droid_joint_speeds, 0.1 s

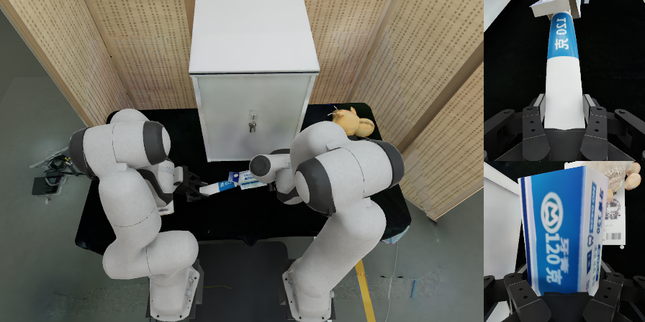R joints 45 3 -28 -156 -79 163 131, 394 -124 86, 37 -20 -91, -92 -17 -34, 69. L joints 10 20 -2 -152 -83 131 125, 355 164 24, 12 -75 -65, -99 -14 -2, 45. Camera -194 2 1182, 52 0 -86, 1 -100 1

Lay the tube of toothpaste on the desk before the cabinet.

[-0.05, 0.00, -0.05, -0.01, -0.11, 0.07, 0.03, 0.19, 0.01, 0.01, 0.01, 0.00, 0.01, 0.00, 0.01, 0.65]
